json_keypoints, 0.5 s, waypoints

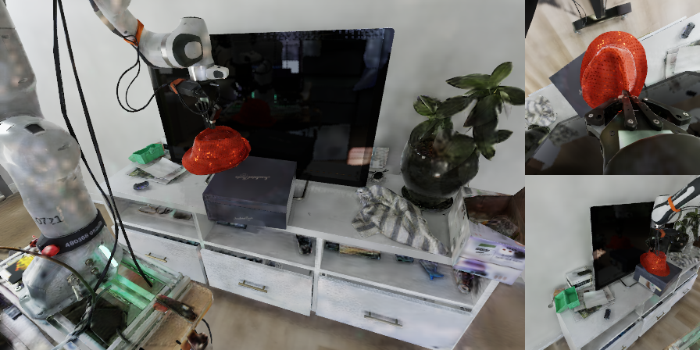R 524 6 326, -1 -1 -100, 24 97 -1, 2. Camera -167 -636 695, 71 45 -54, 50 -86 -6
{"arm": {"points": [524.2, 7.5, 446.4, 520.9, -4.5, 326.5, 526.2, 17.3, 326.3]}}

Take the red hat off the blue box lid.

{"arm": {"points": [488.2, 212.8, 414.7, 490.9, 203.0, 294.7, 484.5, 222.0, 294.7]}}
